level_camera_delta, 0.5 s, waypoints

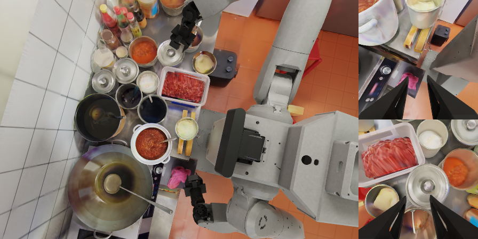R -8 1011 435, -28 89 -36, -84 -5 53, 51. L 59 1090 -202, -12 77 63, 98 0 19, 40. Camera 1422, -1 100 8, 100 1 0

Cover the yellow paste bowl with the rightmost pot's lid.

R471500508499503495501 L500500500500500500501
